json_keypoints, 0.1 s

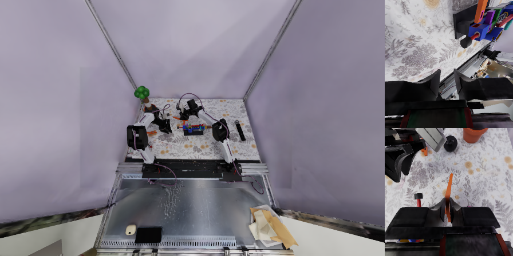R 421 107 117, 7 84 -54, 99 -10 -3, 13. L 289 200 99, 1 -60 -80, -12 -79 60, 37. Camera -175 -4 972, 50 0 -87, 1 -100 0
{"right": {"points": [413.1, 6.4, 180.9, 404.7, 109.0, 117.1, 437.6, 105.9, 116.2]}, "left": {"points": [288.5, 272.0, 194.8, 286.1, 177.5, 115.6, 292.9, 222.5, 82.0]}}

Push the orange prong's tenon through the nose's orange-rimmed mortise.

{"right": {"points": [404.2, 7.9, 176.3, 395.9, 108.0, 109.8, 415.7, 106.5, 108.2]}, "left": {"points": [288.5, 272.0, 194.8, 286.0, 177.2, 115.8, 292.9, 222.6, 81.8]}}
